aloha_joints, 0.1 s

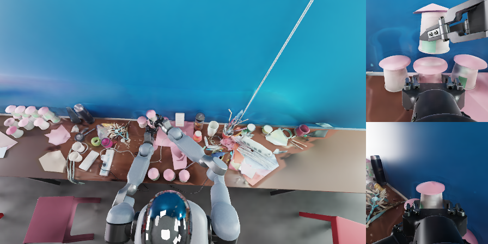R joints -6 87 -36 55 48 -13 1, 713 228 135, 65 67 -34, 72 -70 -1, 61. L joints 43 -74 -13 -75 -25 17 -13, 712 232 26, 93 1 -37, 1 -100 0, 61. Camera 46 -36 1277, 48 1 -88, 4 -100 1
[0.759, -1.286, -0.225, -1.314, -0.437, 0.298, -0.234, 0.60, -0.112, 1.525, -0.632, 0.967, 0.838, -0.229, 0.023, 0.59]

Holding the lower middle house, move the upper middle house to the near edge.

[0.759, -1.286, -0.225, -1.314, -0.437, 0.298, -0.234, 0.57, -0.111, 1.524, -0.632, 0.967, 0.837, -0.227, 0.024, 0.57]
